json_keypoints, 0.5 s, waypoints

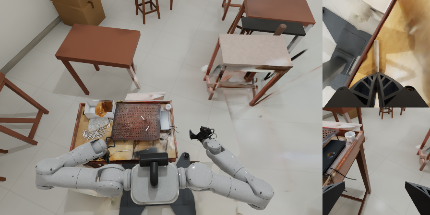R 356 -309 145, 78 22 -59, 26 -97 -2, 89. L 212 367 12, 0 0 -100, 87 49 0, 4. Camera -82 -21 1334, 47 -2 -88, -4 -100 1
{"right": {"points": [262.6, -335.7, 216.5, 341.6, -256.4, 146.8, 369.6, -362.0, 144.1]}, "left": {"points": [212.2, 366.9, 132.4, 222.8, 372.8, 12.4, 201.6, 360.8, 12.4]}}

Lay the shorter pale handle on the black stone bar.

{"left": {"points": [206.6, 336.0, 159.8, 215.1, 340.0, 39.7, 197.3, 330.8, 39.8]}}
